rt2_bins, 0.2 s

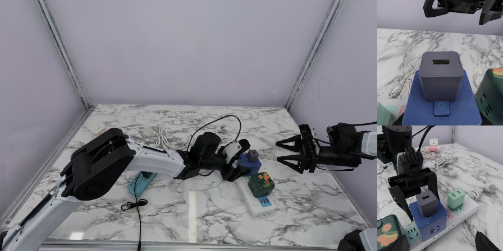R 294 -312 138, 32 92 -25, 94 -33 -2, 69. L 297 -206 67, 16 -94 -30, -99 -17 1, 59. Camera -90 1 575, 76 -1 -65, 0 -100 2

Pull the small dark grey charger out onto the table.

0 132 140 129 127 127 128 64 128 138 126 128 132 108 203
